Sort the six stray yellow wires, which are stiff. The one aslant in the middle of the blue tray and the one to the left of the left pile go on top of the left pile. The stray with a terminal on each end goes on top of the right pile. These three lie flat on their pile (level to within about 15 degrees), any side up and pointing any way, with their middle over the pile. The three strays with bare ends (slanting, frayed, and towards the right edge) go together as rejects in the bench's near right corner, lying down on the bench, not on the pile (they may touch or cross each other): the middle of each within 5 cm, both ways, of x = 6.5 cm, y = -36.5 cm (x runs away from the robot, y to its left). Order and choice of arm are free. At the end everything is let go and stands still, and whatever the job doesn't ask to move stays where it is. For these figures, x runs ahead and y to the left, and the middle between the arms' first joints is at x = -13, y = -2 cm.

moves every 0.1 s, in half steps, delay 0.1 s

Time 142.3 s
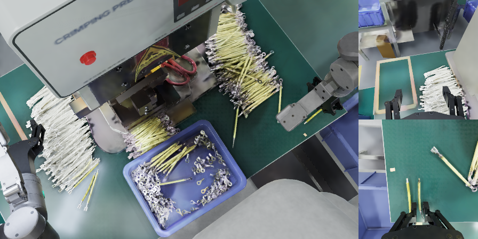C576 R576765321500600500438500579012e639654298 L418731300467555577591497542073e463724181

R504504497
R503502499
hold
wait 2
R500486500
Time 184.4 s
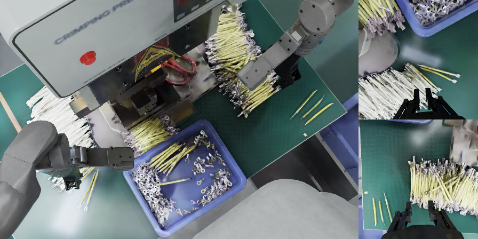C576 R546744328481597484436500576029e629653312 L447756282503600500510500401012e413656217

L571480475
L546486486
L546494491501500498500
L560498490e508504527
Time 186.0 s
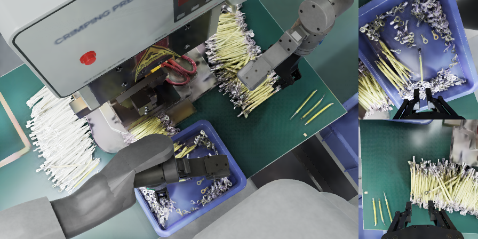C576 R546744328481597484436500576029e629653312 L491755276505600500517499401012e423668239

L514512508
L516514504
L516512500500498500500e514490521
L513510500e514488521
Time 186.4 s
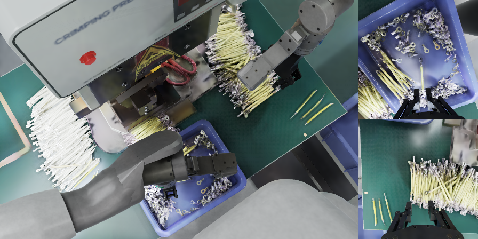C576 R546744328481597484436500576029e629653312 L494757277504600500518499402012e426667242

L508508507
L510508503
L512510500499498502500
L510508499e510492515
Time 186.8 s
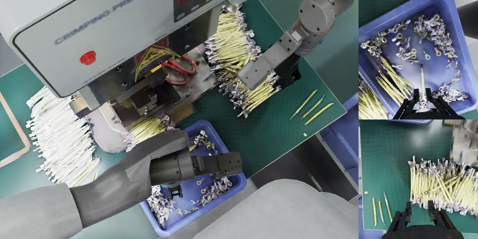C576 R546744328481597484436500576029e629653312 L496759278504600501518500402012e428666245

hold
hold
hold
hold
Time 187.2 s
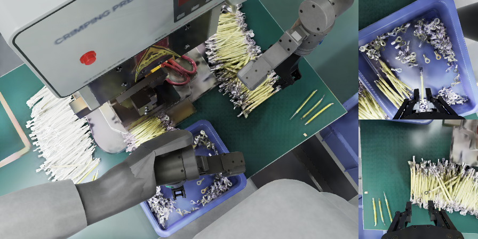C576 R546744328481597484436500576029e629653312 L497759278503600501519500402012e429665247

L500506500
L502510501
L503512499500502500500
L504512500e508480514
L504514500498502499500e512474516
L497510505
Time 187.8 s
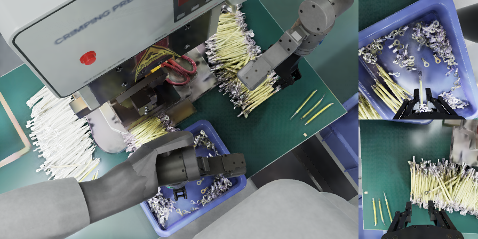C576 R546744328481597484436500576029e629653312 L498762278504600500518499402012e430665248

L499512502
L502514501
L501512498e509480512
L501508498e510470515
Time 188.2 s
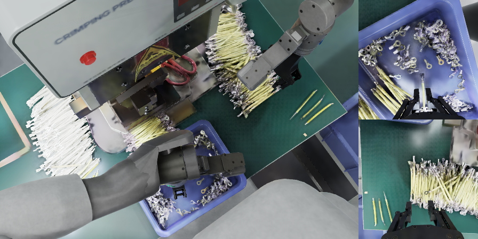C576 R546744328481597484436500576029e629653312 L498764278504600500518499402012e432663250

L495506504
L497508501
L500508500
L500500500
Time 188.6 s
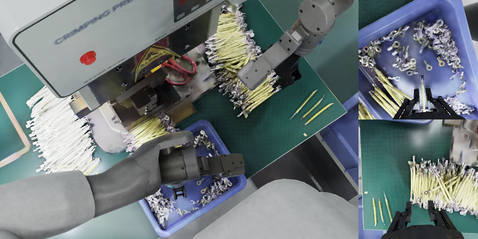C576 R546744328481597484436500576029e629653312 L498765278503600500518499402011e433660252

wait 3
L500504500
L500506500
L500506500500500500489
L500506500500500500489e511476513
Le515468515
L496502500
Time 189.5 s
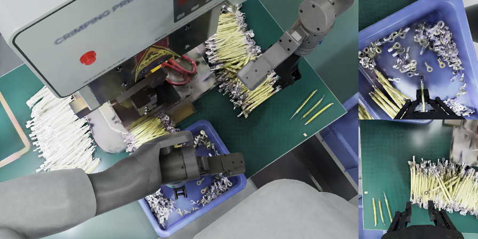C576 R546744328481597484436500576029e629653312 L498766279504600500518499402004e434658253

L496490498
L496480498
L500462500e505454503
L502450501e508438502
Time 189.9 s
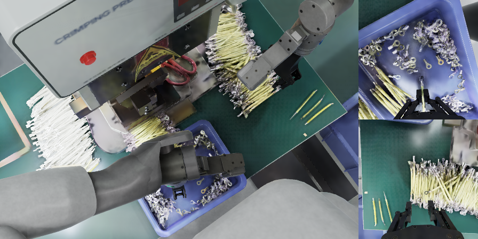C576 R546744328481597484436500576029e629653312 L498762278504600499519498402004e435653253

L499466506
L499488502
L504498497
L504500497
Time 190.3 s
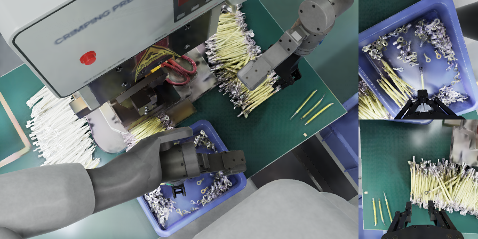C576 R546744328481597484436500576029e629653312 L497758279503600500518499402000e436647253

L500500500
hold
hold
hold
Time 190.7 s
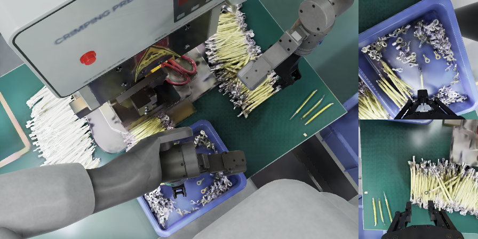C576 R546744328481597484436500576029e629653312 L497758278504600500518499402000e436648253

hold
L502506501500498500514
L503512499500496500511
L504514497500496500508
L506512497e516494513
L506512497500496500500e519488515
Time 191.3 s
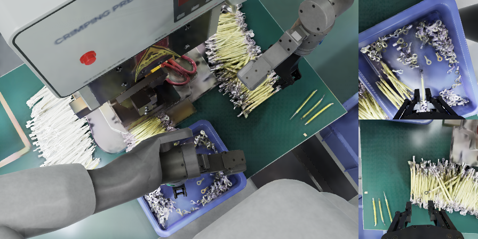C576 R546744328481597484436500576029e629653312 L498760278504600500520499402010e436649254

L501512503
L499514502
L503514499
L503510499
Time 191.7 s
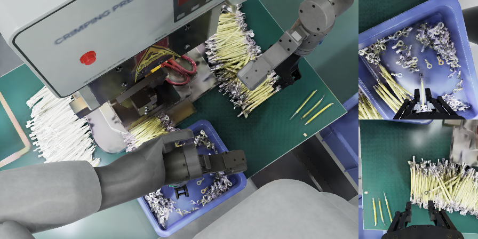C576 R546744328481597484436500576029e629653312 L498762279503600500521500402010e438648255

L503508499
L500508500e510494508
L501508498e510494508
L497506501
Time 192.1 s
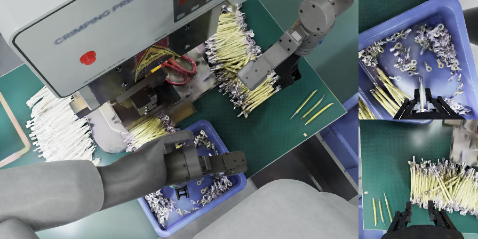C576 R546744328481597484436500576029e629653312 L499764278504600500521499402010e439649256

L500506500
L502506501
L503508499
L501508498
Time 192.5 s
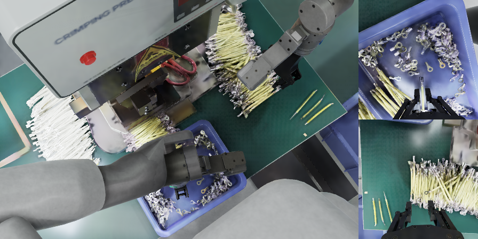C576 R546744328481597484436500576029e629653312 L498765279503600500521500402010e440649257

L501508498
L500500500
hold
L500498500
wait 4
L501502498
L501504498
L501506498500500500490
L500504500500500500490
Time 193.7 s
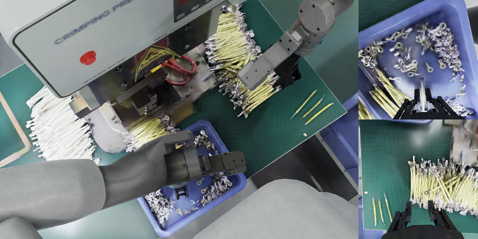C576 R546744328481597484436500576029e629653312 L498765278503600500521500402004e440649257

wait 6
L500500500
L500496500
L502494501
L506492501
L512490502
L514490503
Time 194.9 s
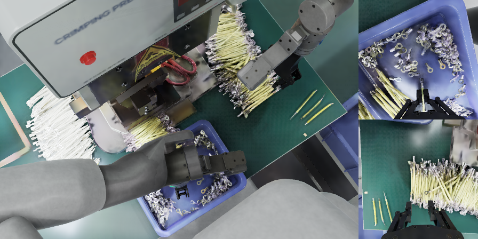C576 R546744328481597484436500576029e629653312 L499765279504600500521499402003e440649257

L516488504
L518486505
L515480506
L512476507
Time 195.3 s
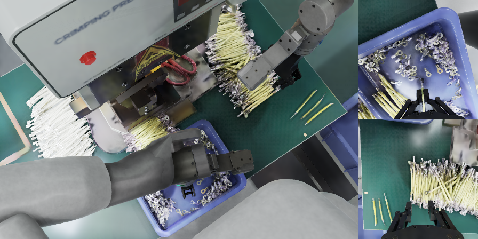C576 R546744328481597484436500576029e629653312 L502762279504600500521499402003e441648258

L507472504
L505472498e507468499
L501482498e505474498
L497492501
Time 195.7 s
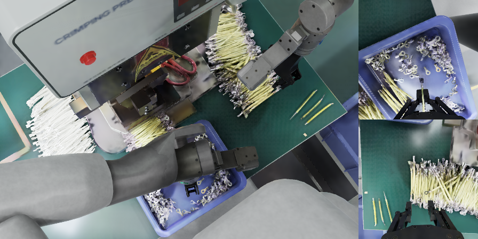C576 R546744328481597484436500576029e629653312 L503757280504600500521500402003e442644258

hold
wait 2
L473486495500504500497
L446474491500508500497
L453478495
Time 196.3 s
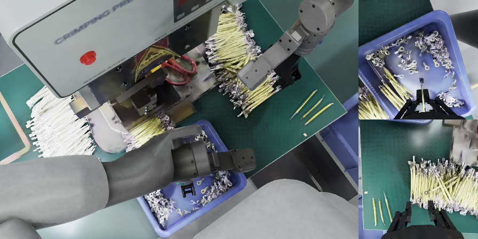C576 R546744328481597484436500576029e629653312 L500756279504600500519499402003e441641256

L450490495499502502497
L439496494500506500497
L425496495502506501497
L425496495499504502497
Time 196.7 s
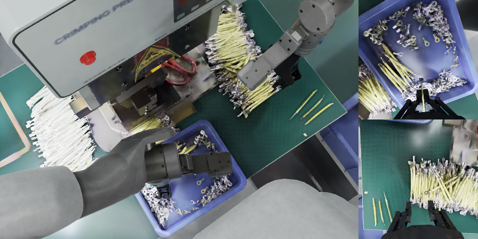C576 R546744328481597484436500576029e629653312 L489754278504600500515500401003e435634249

L425498500499504502497e461496454
L425500504500504500497e456506451
L431502506499502497497
L428500511500504500497
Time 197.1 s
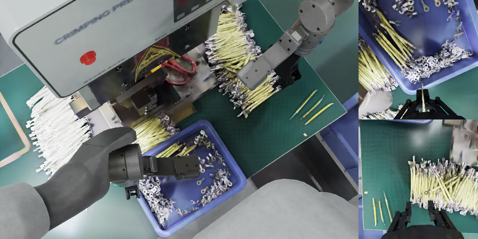C576 R546744328481597484436500576029e629653312 L472754278504600499509499400003e428633239

L425498516501504503497e469510460
L426498519499504502497e466524458
L436502522499502497497
L434500525501504498497
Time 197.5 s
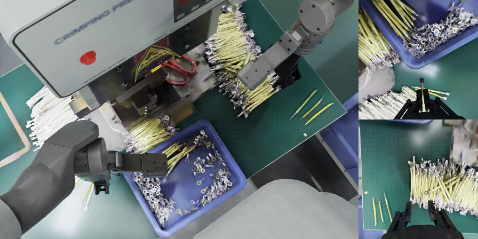C576 R546744328481597484436500576029e629653312 L458753282504600499505499400003e423634232

L431508526500504500497e478528477
L436514529501504503497e477542480
L455518523
L467514518501502498497
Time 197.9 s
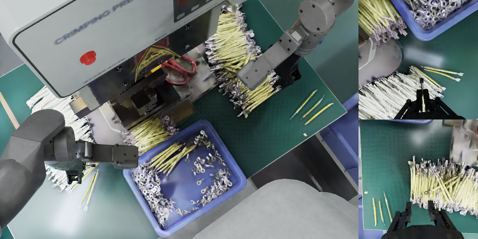C576 R546744328481597484436500576029e629653312 L446755286503600499501499400003e420639229

L471516516e487536491
L476520510500502500497e485542490
L491518509
L492512510498502499497
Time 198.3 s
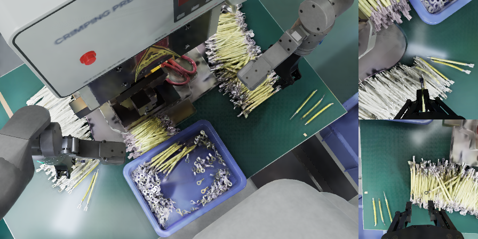C576 R546744328481597484436500576029e629653312 L441759289503600499499499400003e418645228

L491510509
L491510509e493528492
L490510506500502500497e491532488
L494512506
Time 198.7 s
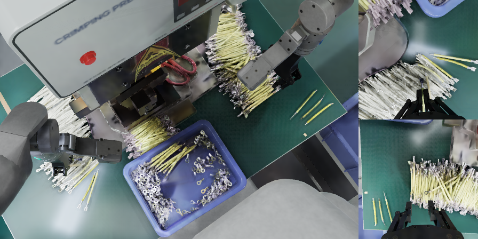C576 R546744328481597484436500576029e629653312 L438761290503600498498498400003e417648228

L497506505
L498502504503500499514
L500502504503502499508
L502502501500500500505
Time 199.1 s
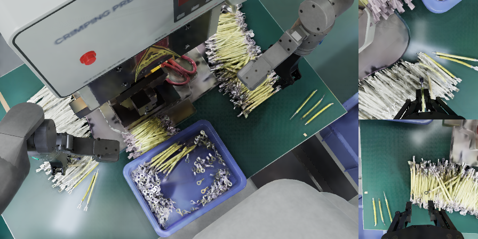C576 R546744328481597484436500576029e629653312 L438762290504600499497499400012e417650227

hold
hold
hold
hold
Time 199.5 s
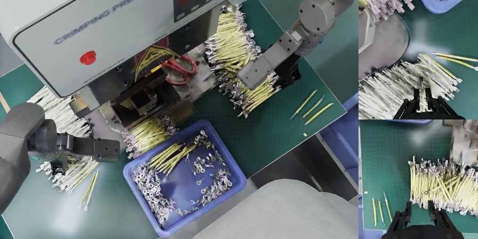C576 R546744328481597484436500576029e629653312 L438762291503600499497499400012e417649227

L500486500
L500472500
L486444504500500488500
L475426504500500475500
L461420508503498474518e486486451
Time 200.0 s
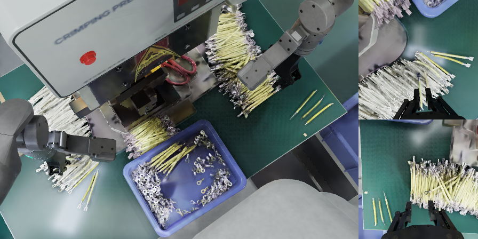C576 R546744328481597484436500576029e629653312 L437753290513599497496498400012e416647223

L462424507503498474518
L477456508503498486513
L485486506
hold
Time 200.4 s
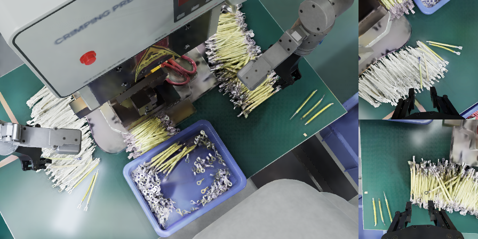C576 R546744328481597484436500576029e629653312 L432743291524597498497499400029e414646218

hold
hold
hold
hold
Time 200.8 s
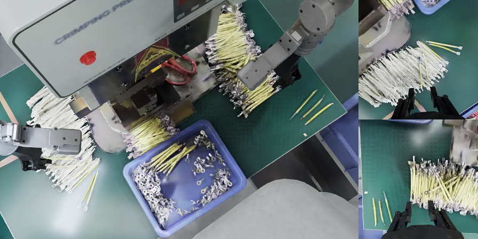C576 R546744328481597484436500576029e629653312 L432743291524597498497499400029e414646218

hold
hold
hold
hold
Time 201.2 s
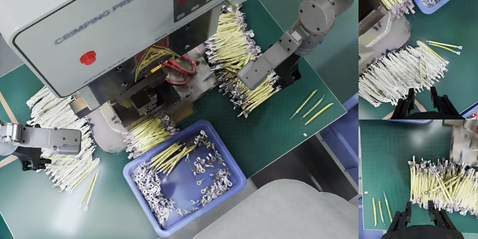C576 R546744328481597484436500576029e629653312 L432743291524597499497499400029e414646218

hold
hold
hold
hold
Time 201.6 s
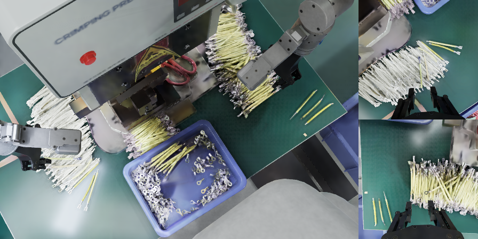C576 R546744328481597484436500576029e629653312 L432743291524597499497499400029e414646218

done
